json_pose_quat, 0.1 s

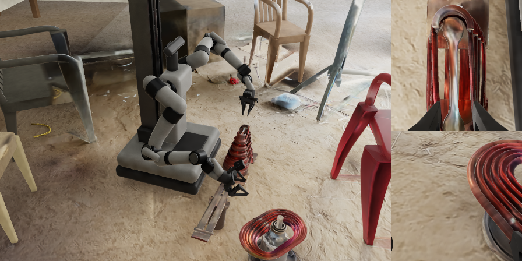R 502 -332 293, 80 28 -53, 35 -94 3, 89. L 393 152 372, 1 -66 -75, -100 -1 0, 24. Base. Camera 672 -1472 1372, -27 78 -56, 94 33 0
{"right": {"position": [0.502, -0.332, 0.293], "rotation": [0.072, -0.859, -0.161, -0.481], "gripper": 0.089}, "left": {"position": [0.393, 0.152, 0.372], "rotation": [0.246, 0.666, -0.658, 0.249], "gripper": 0.024}, "base": [0.000, 0.000, 0.000]}

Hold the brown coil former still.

{"right": {"position": [0.482, -0.314, 0.285], "rotation": [0.098, -0.858, -0.221, -0.453], "gripper": 0.090}, "left": {"position": [0.389, 0.150, 0.366], "rotation": [0.254, 0.666, -0.657, 0.246]}}
